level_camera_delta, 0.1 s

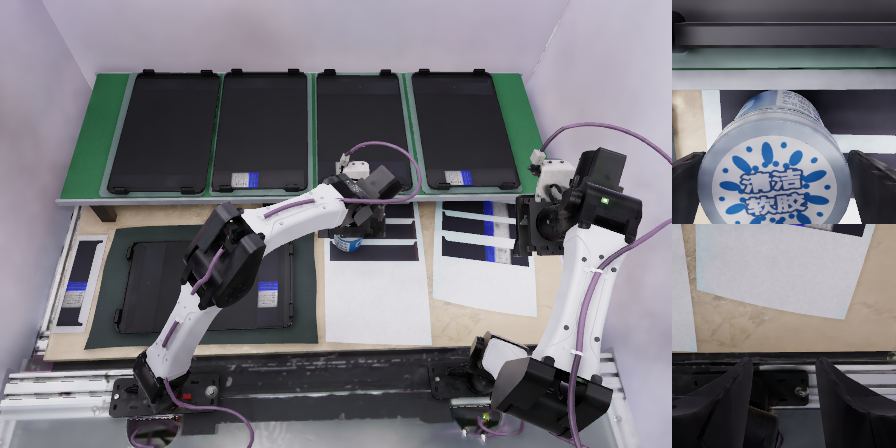R 368 740 381, -1 90 43, 100 0 4, 41. L 57 917 509, -2 87 49, 100 1 3, 89. Camera 963, 3 87 50, 100 -3 0

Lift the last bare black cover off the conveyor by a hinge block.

R500500500500500500499 L500486487500500500500
